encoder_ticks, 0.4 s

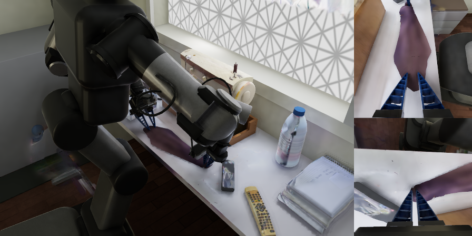R joints -35 -58 57 -96 110 -66 -61, 267 -213 19, -14 19 -97, -18 96 21, 8. L joints 18 25 -15 -112 -123 -65 -15, 184 100 20, 14 -64 -75, -98 -21 0, 25. Camera -269 -942 863, 40 71 -58, 87 -49 0
1653,1384,2701,956,3295,1301,1359,8,2251,2337,1878,772,654,1313,1881,25

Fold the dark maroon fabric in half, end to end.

1654,1382,2702,952,3299,1300,1363,0,2250,2338,1878,773,652,1312,1880,25
